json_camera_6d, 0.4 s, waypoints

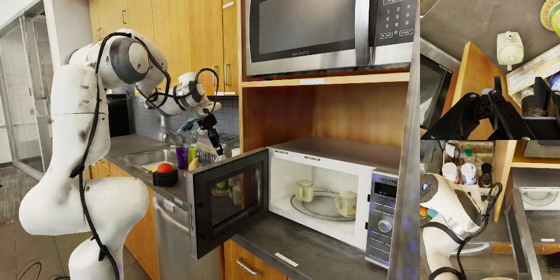R 44 48 1122, 41 90 17, 5 -21 98, 43. Camera 504, -4 -98 -19
{"arm": {"position": [0.044, 0.048, 1.122], "rotation": [-0.912, 0.391, 0.127, 0.046, -0.210, 0.977], "gripper": 0.043}}

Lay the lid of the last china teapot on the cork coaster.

{"arm": {"position": [0.093, 0.108, 1.149], "rotation": [-0.942, 0.287, 0.175, 0.124, -0.187, 0.974], "gripper": 0.044}}
